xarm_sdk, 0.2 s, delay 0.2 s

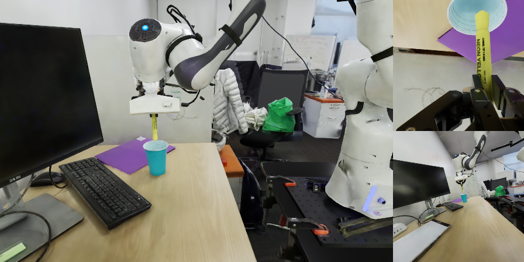R 613 -200 250, 12 -66 -74, 98 18 0, 17. Camera 456 562 469, 1 -94 -35, -100 -1 0
arm.set_servo_cartesian([613.2, -199.9, 249.9, -179.7, 42.0, 100.5])
arm.set_gripper_position(161)

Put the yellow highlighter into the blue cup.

arm.set_servo_cartesian([619.0, -230.1, 187.3, -179.8, 41.8, 100.9])
arm.set_gripper_position(0)
